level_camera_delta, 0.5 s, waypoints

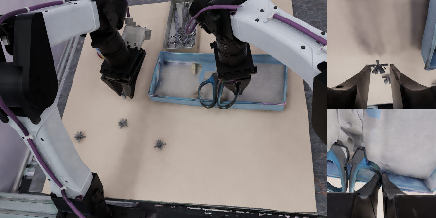R 14 656 431, 0 99 17, 100 -1 3, 8. L -258 667 475, 0 100 5, 91 2 -40, 28. Camera 703, -20 84 51, 97 23 0

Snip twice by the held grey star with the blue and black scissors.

R495491508505500503492 L500499500501500500499
